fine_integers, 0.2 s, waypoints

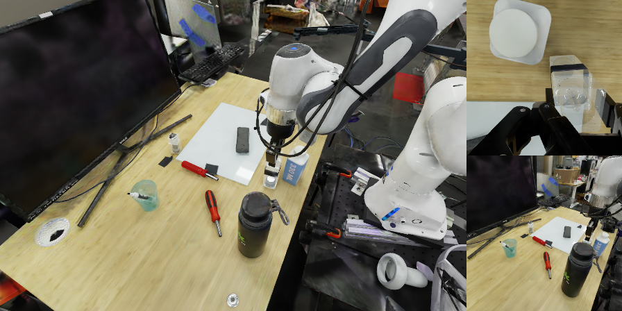R 362 41 135, -2 1 -100, 1 100 1, 47. Camera 270 560 717, 28 -61 -74, -91 -41 0
36215,4099,13526,-186,-31232,-102,4695

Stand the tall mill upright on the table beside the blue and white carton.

36649,4277,13635,8,-31355,48,677
